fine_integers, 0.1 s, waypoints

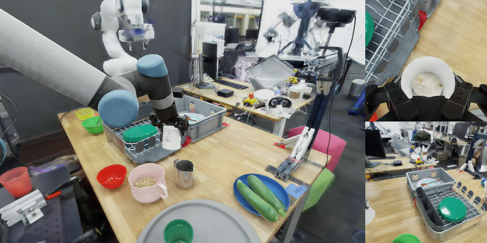R 605 -36 192, 32 19 -93, 50 -86 0, 70. Camera 260 -535 532, 56 70 -44, 77 -64 -4
60498,-3628,19208,-28900,-7819,-5510,6951

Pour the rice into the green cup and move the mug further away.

57687,-9948,18134,-29855,-7846,-4122,4021
